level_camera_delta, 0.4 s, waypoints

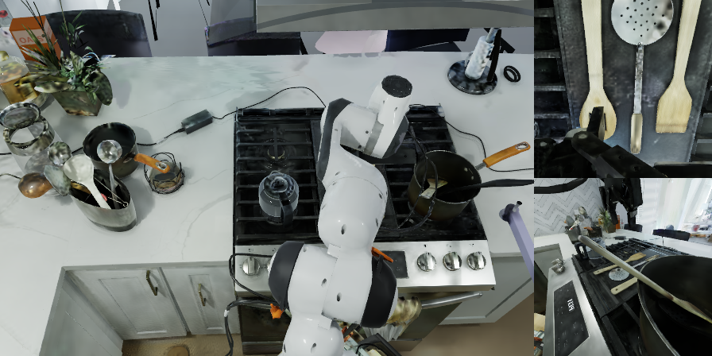R 278 998 797, -1 98 21, -100 0 -2, 84. Camera 1206, 0 81 59, 100 0 0

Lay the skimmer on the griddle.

done
